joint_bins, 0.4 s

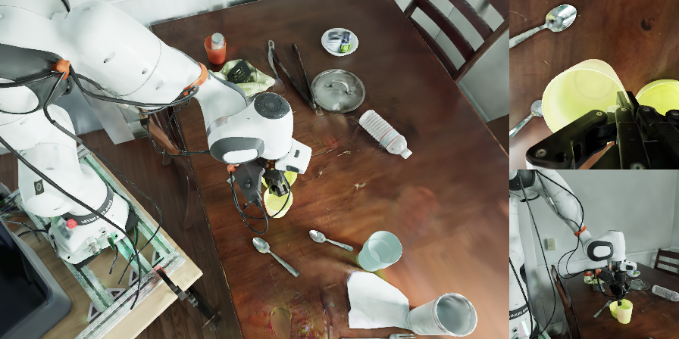R joints -27 5 -11 -143 -6 150 -14, 366 -309 148, -3 -9 -100, 30 95 -10, 4. Camera 46 -565 1088, 31 31 -90, 72 -70 0

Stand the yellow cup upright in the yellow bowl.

137 130 138 134 128 125 131 1
